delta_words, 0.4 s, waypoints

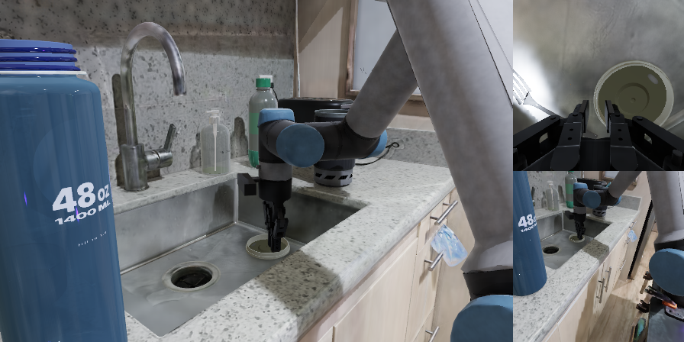R 41 367 752, 0 100 -1, -22 1 98, 20. Camera 410, 0 26 97, 100 0 0

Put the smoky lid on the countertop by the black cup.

R left 4 down 18 near 2 tipaway 0 close 1
